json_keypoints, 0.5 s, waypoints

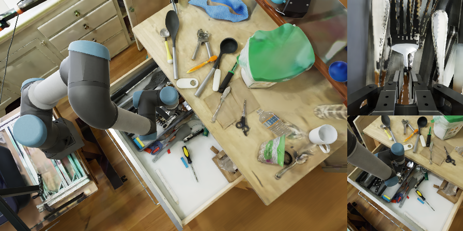R 546 -132 75, 5 2 -100, -28 96 0, 14. Camera 386 -410 1410, 11 18 -98, 85 -53 0
{"arm": {"points": [540.1, -134.4, 194.7, 550.8, -148.3, 74.8, 541.4, -116.0, 75.0]}}

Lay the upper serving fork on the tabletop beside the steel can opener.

{"arm": {"points": [541.4, -133.4, 188.6, 552.1, -146.9, 68.7, 543.1, -115.9, 68.8]}}
